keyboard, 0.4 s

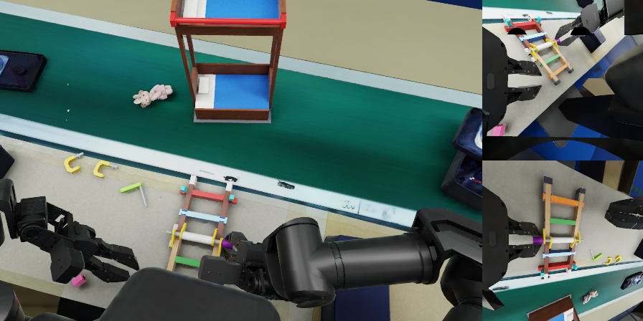R -28 840 126, -35 86 37, 18 -33 93, 20. L -263 805 64, 54 81 -23, -70 28 -66, 26. Camera 881, 0 92 39, 100 0 0

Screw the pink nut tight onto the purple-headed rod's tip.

R> w1 i9 l1 x20 L> a55 r1 s9 k6 q31 l2 z8
